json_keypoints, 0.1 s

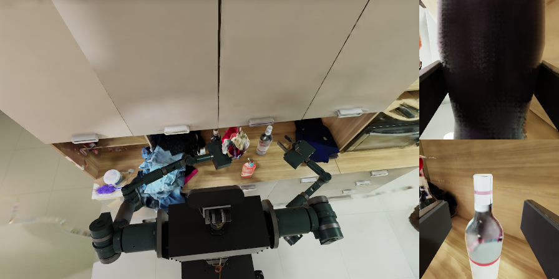R 465 -429 268, 82 57 -1, 57 -82 1, 56. L 463 -166 206, 27 -92 -28, 96 26 6, 64. Camera -135 19 1393, 50 -3 -86, -10 -99 -2
{"right": {"points": [366.1, -497.2, 269.1, 443.4, -397.9, 268.1, 486.3, -460.2, 268.4]}, "left": {"points": [430.7, -55.8, 239.8, 503.6, -155.1, 208.2, 422.4, -177.4, 203.3]}}

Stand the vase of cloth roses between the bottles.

{"right": {"points": [367.2, -498.9, 265.1, 444.4, -399.5, 264.1, 487.4, -461.8, 264.4]}, "left": {"points": [430.9, -56.1, 240.0, 484.2, -160.8, 207.3, 442.1, -172.3, 204.7]}}
